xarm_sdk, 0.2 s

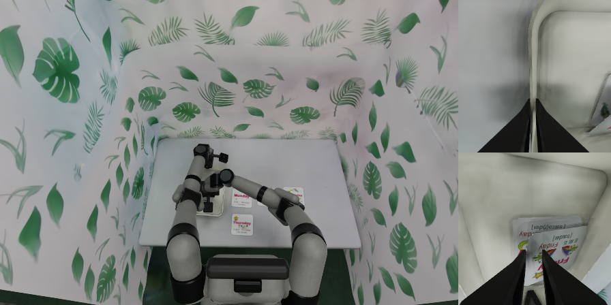R 430 165 47, 14 17 -98, -6 98 17, 19. L 589 170 28, -5 0 -100, -100 7 5, 5. Camera -107 26 1242, 54 2 -84, 1 -100 -2
right.set_servo_cartesian([430.0, 164.7, 47.3, 170.4, 8.5, -177.9])
right.set_gripper_position(184)
left.set_servo_cartesian([588.8, 169.9, 28.4, 177.0, 0.0, -93.9])
left.set_gripper_position(49)

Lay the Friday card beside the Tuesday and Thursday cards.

right.set_servo_cartesian([425.3, 168.5, 55.9, 166.9, 16.2, -182.9])
right.set_gripper_position(180)
left.set_servo_cartesian([588.8, 169.5, 28.4, 177.0, 0.1, -93.9])
left.set_gripper_position(0)
